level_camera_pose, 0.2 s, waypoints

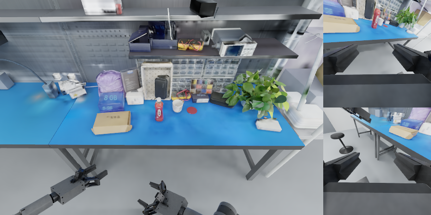R -81 784 239, -75 47 47, 54 1 84, 74. L -309 758 339, 54 43 72, 84 -29 -46, 74. Base. Camera 932, 0 70 72, 100 1 0
R480696310425547547554501584074 L423690335554543572584471454074 B500500500

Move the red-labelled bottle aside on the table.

B510498500
